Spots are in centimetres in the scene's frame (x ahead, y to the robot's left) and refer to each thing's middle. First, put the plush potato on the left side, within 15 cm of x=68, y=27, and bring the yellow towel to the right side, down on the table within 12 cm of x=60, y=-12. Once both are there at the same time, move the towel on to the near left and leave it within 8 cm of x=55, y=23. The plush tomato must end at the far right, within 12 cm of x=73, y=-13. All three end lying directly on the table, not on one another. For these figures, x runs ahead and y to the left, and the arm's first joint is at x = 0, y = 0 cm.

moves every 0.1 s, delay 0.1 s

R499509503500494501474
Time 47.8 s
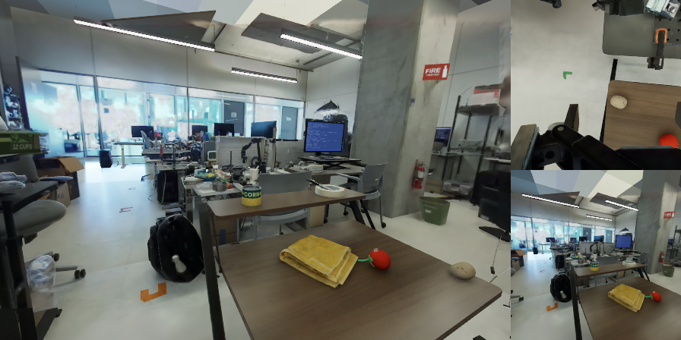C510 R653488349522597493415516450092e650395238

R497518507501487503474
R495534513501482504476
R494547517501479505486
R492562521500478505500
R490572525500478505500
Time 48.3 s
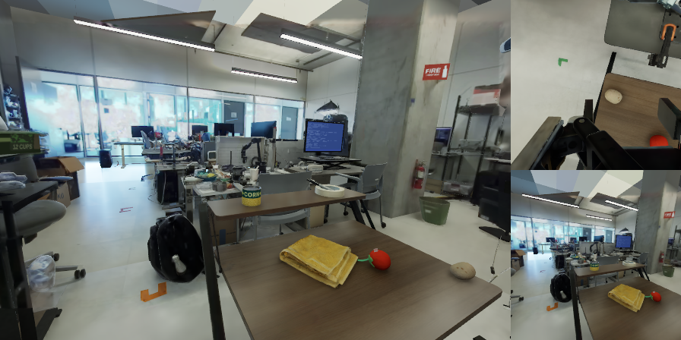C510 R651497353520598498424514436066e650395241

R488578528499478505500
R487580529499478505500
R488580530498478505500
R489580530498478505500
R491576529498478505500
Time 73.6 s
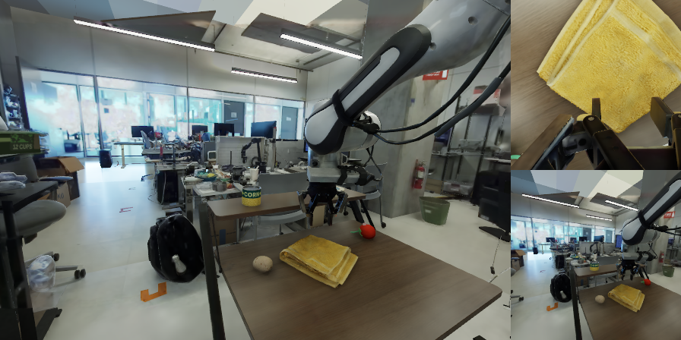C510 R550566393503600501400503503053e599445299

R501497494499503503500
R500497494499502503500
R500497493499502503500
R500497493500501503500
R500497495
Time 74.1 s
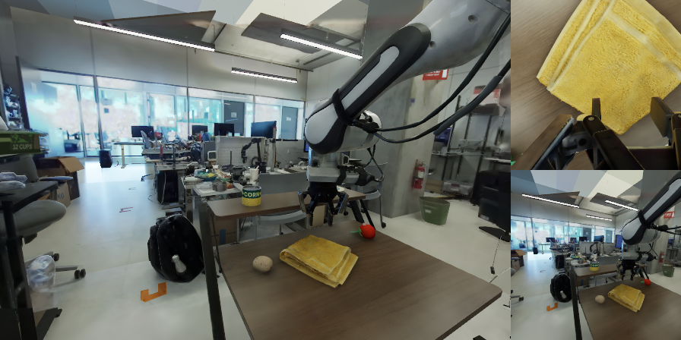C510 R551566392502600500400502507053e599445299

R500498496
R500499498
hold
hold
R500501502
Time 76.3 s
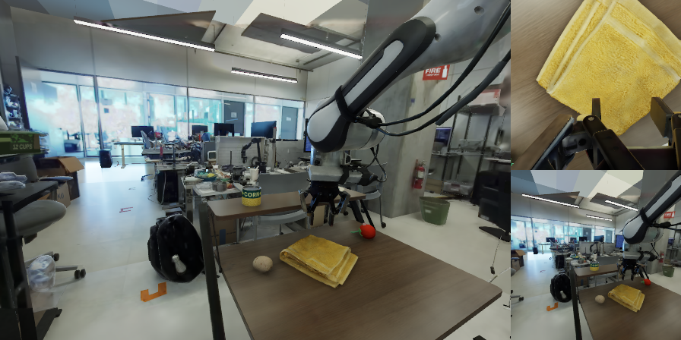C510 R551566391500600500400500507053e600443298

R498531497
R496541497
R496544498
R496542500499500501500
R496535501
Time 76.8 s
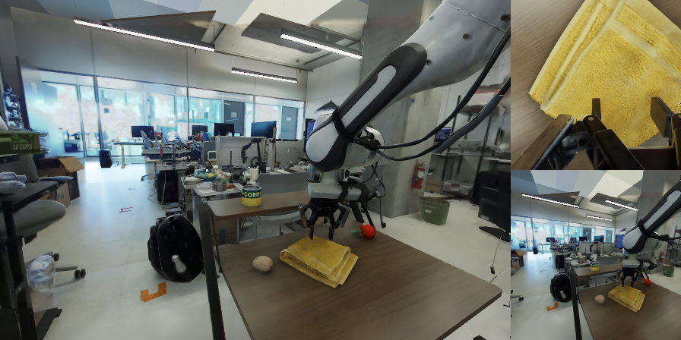C510 R551578389501600500400501507053e598449300

R495529503
R495519504
R495513503
R496507503
R496505502
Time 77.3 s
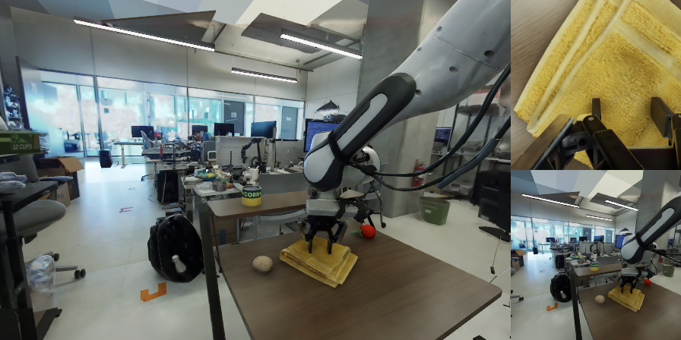C510 R551587389502600500400502506053e597457302

R497505501
R498506500
R498506499500500501460
R498505499500500501460
R499506499500500501460
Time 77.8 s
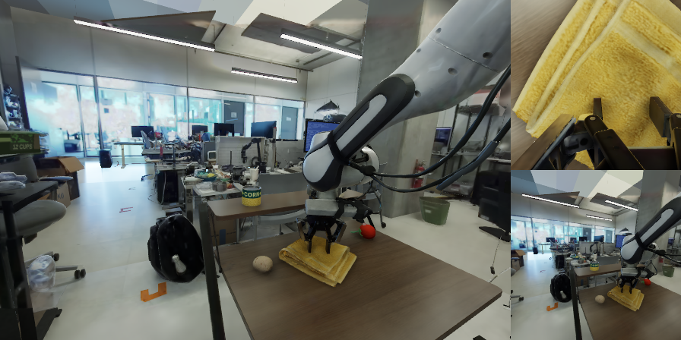C510 R550587390501600500400501506046e597457302

R501507498499500501461
R502507498499500500470
R503507497499500500479
R502507497499500500488
R501507497499500500491
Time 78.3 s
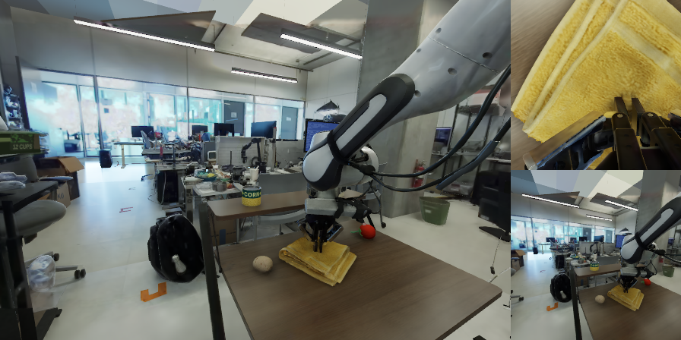C510 R550587391500600500400500507010e597457302

R501506497499500500491
R501506497499500500491
R501506497
R501506497
R501506497
R501506497
R501506497
R501506497
R501506497
R501506497
R501506497
R501506497
R501506497
R501506497
R501497497
R501489497
R507473496
R513457494
R534450489
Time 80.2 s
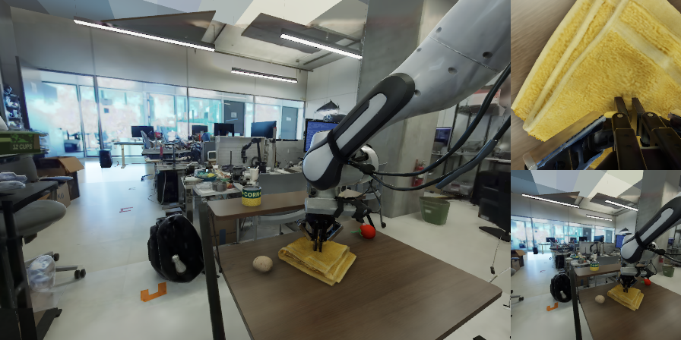C510 R550586391500600501400500507010e598456302

R554447483
R572458476
R581469472
R582478469
R580483467
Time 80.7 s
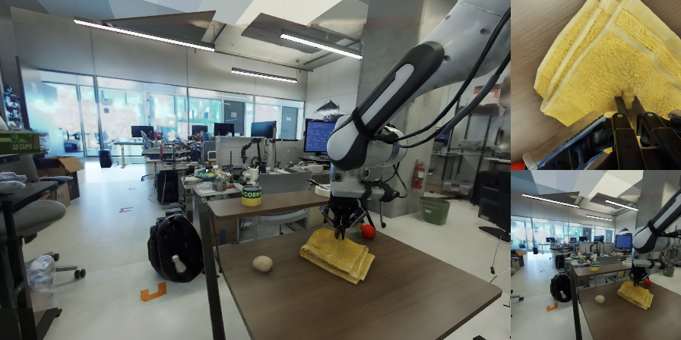C510 R569575391500600500400500507010e605442301

R572486468
R566487469
R556492472
R549497474
R536505478
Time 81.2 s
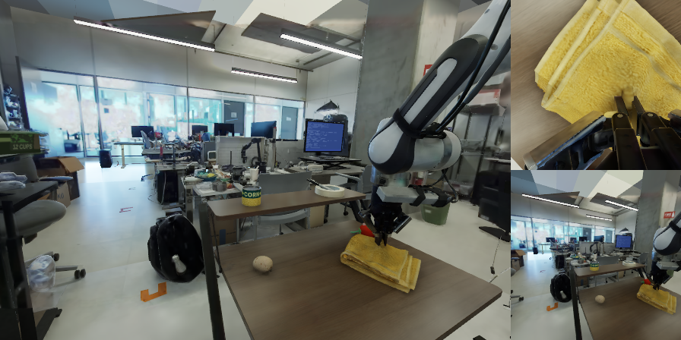C510 R595577385501600499400501507010e614433301

R526511481
R513513485
R505514489
R500513492
R498510494
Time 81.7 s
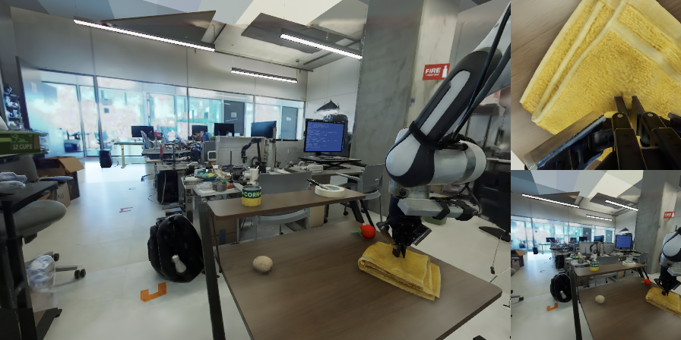C510 R604583381501600499400502507010e617434302

R498504496500499502540
R498499498500499502540
R498496499500500502540
R499496499500500501533
R498496498500500501524
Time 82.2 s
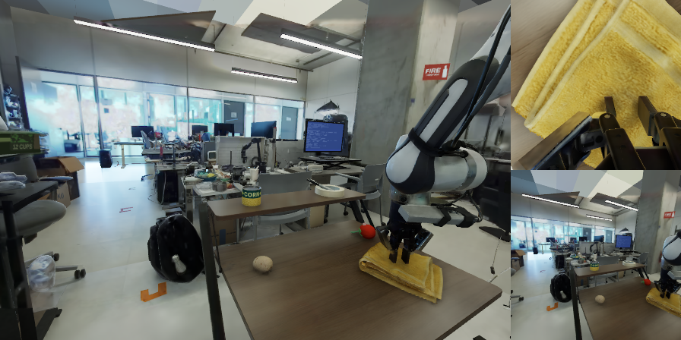C510 R604586380501600499400501507033e617435304

R498496498500500501515
R498496498500500501506
R499496499
R500495499
R500495499
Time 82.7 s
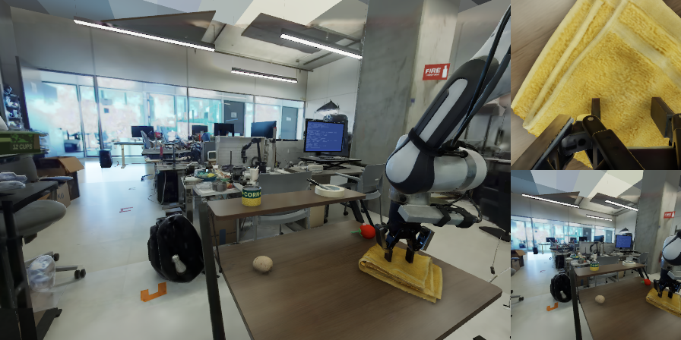C510 R603586380500600499400500507053e617435304

R500495499
R500496498
R500497497
R501499496
R501500496
R501500497
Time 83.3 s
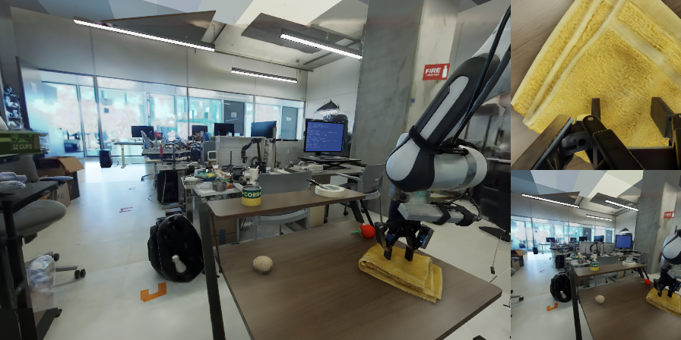C510 R603585380500600499400500507053e618435303

R501500498
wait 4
R500504502
R501509503502500500500
R501510504
R501511504
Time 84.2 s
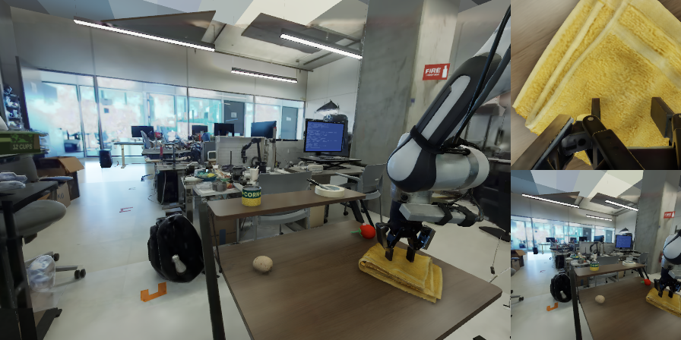C510 R604585380500600499400500507053e618434303

R501512504
R500512505
R500511505501500500460
R500510505501500500460
R500510505501500500460
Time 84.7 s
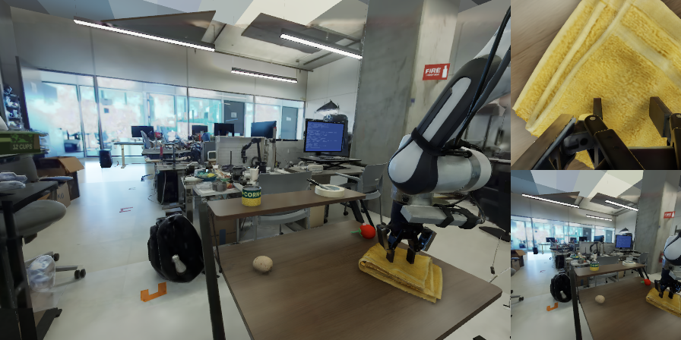C510 R604586379500600500400500507046e618435304

R500509505501500499460
R500509505501500499469
R499509505501500499479
R499508504500500499488
R499506504500500499491
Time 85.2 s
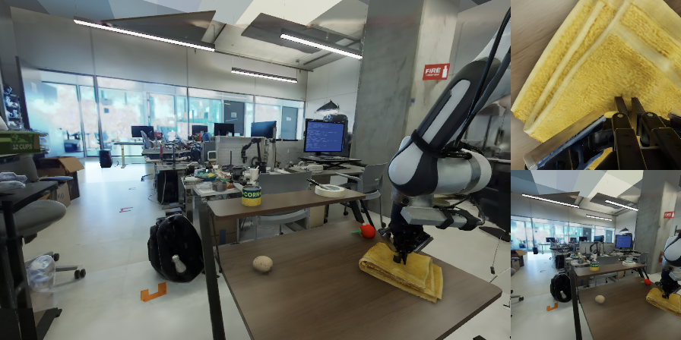C510 R604587380500600500400500507010e618435304

R499505503500500500491
R500505502500500499491
R500505502
R500505502
R500505502
R500505502
R500505502
R500505502
R500505501
R500505501
R500505501
R500505501
R500505501
R500505501
R500495501
R500486501
R494469497
R488453493
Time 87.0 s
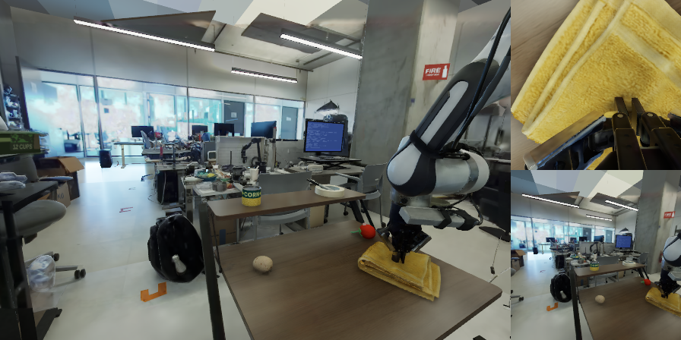C510 R604587381499600501400499507010e618435304

R469448479
R453448464
R440461451497501498491
R436474444497501498491
R438483444497502497491
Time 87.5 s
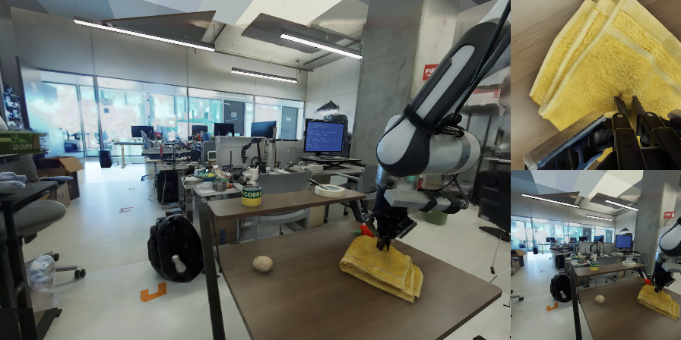C510 R586575376497600502400497505010e613428296

R441488446498502496491
R443489450499502496491
R445488453499502496491
R449489458499502497491
R453490462499502497491
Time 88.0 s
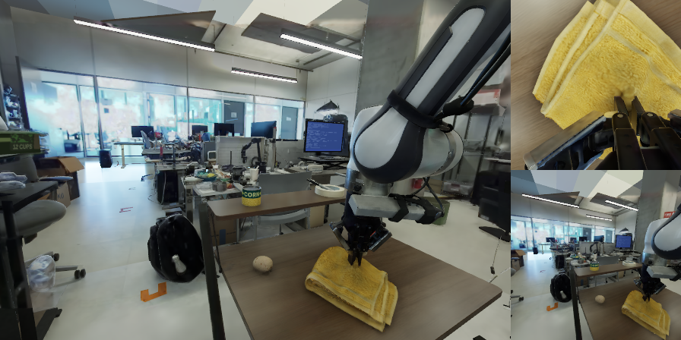C510 R559574357498600501400498505010e602426287

R459496468499502497491
R463502473499502496491
R472512480499502496491
R479521486499502496491
R489525493500502496491
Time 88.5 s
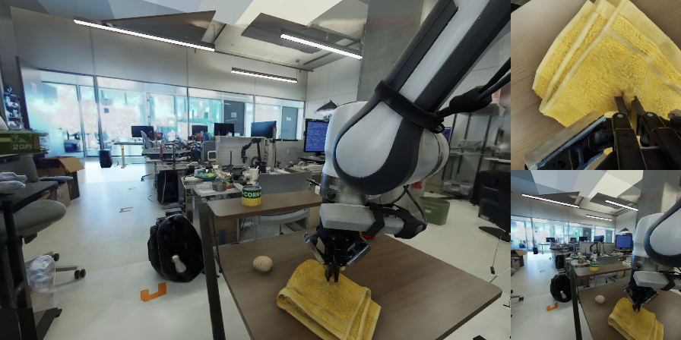C510 R542576345497600500400497505010e595428281

R495526499500502496491
R497521503501502497491
R498516505
R497508504501501498540
R497502503501501499540
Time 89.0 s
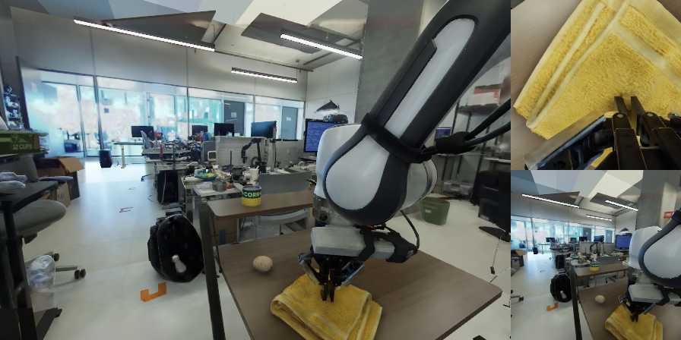C510 R541585343500600499400500505010e591434283

R497498503501501499540
R499497502501501499533
R500497502501501499524
R500497502501501499515
R500497501501501499506
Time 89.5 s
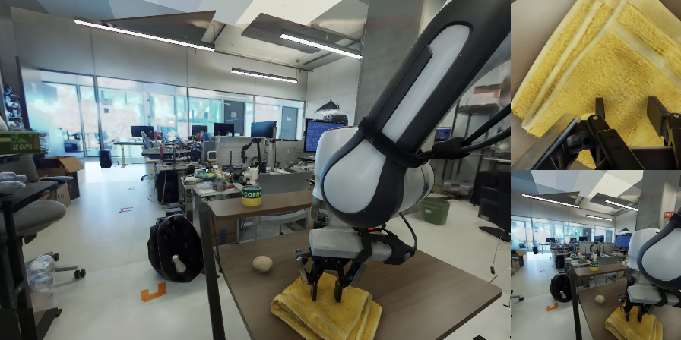C510 R540585344500600499400500505050e591435283

R500498501
hold
hold
hold
hold
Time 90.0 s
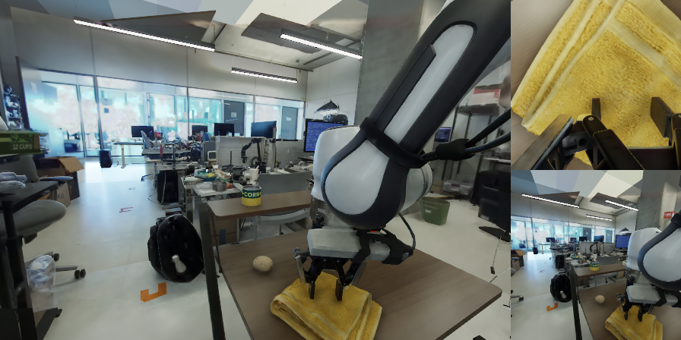C510 R540585344500600500400500506053e591435283

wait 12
R501490499
R501482499
R503466497500500499536
R506453494499500499536
R511447490499501498534
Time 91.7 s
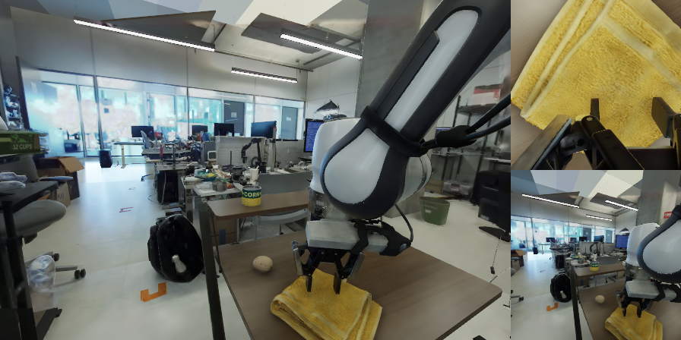C510 R539580345499600501400499506060e592432282

R515446487499501498525
R518453483499501498516
R519460481499501498507
R519469481
R517475482
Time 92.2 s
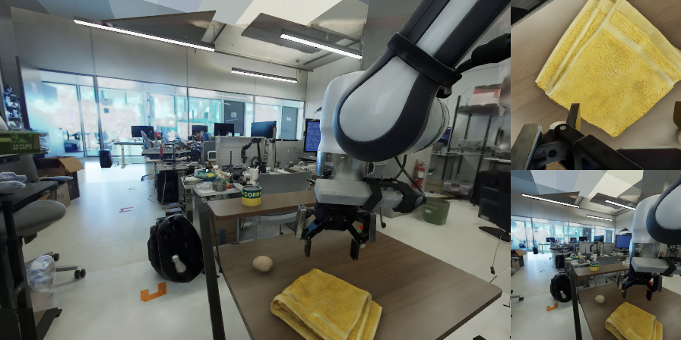C510 R541563344499600500400499506089e599421277

R514484486
R510491489
R507497492
R506499494
R505500495
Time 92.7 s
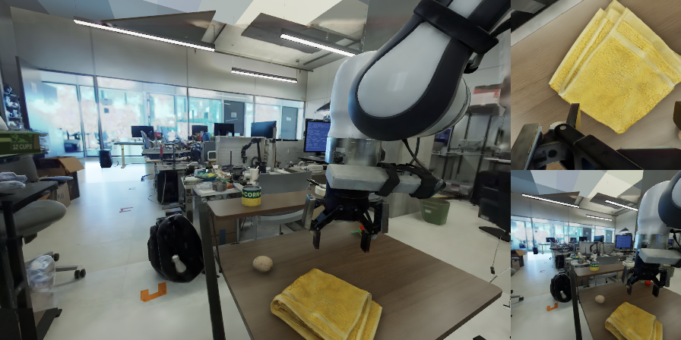C510 R544557341499600500400499506089e603416274

R503500496
R501499497
R501498498
R500499500
R500499500
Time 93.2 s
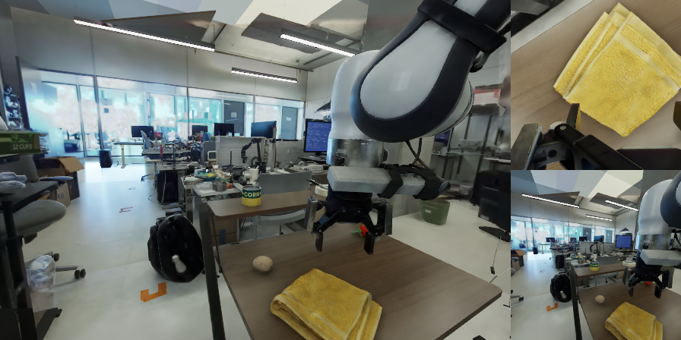C510 R545558339501600500400501507089e603415272

hold
hold
hold
hold
hold
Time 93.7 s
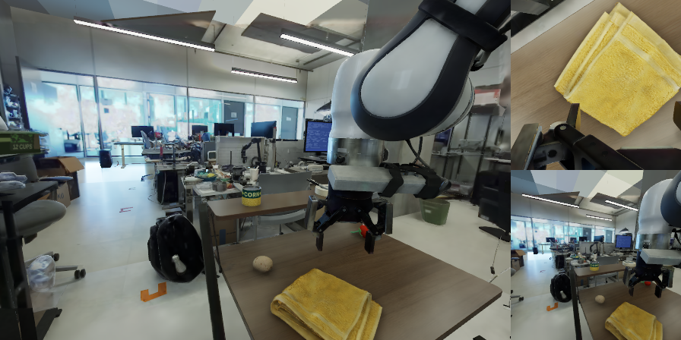C510 R545557339501600500400501507089e603415272

hold
hold
hold
hold
hold
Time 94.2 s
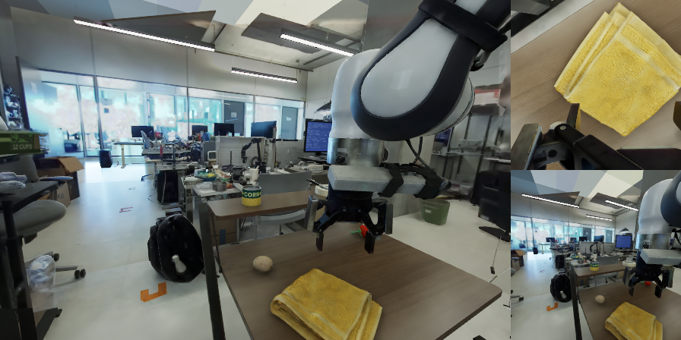C510 R545557339501600500400501507089e603415272

hold
hold
hold
hold
hold
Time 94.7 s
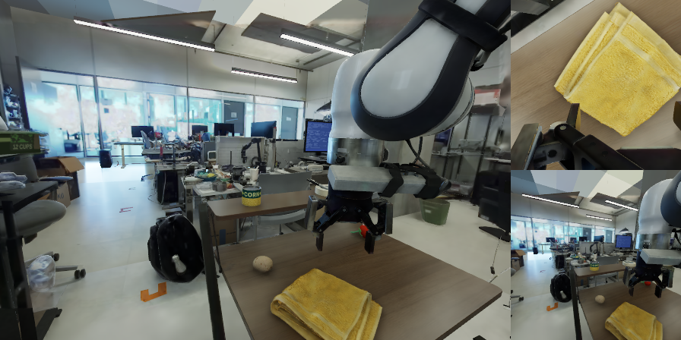C510 R545557339501600500400501507089e603415272

done
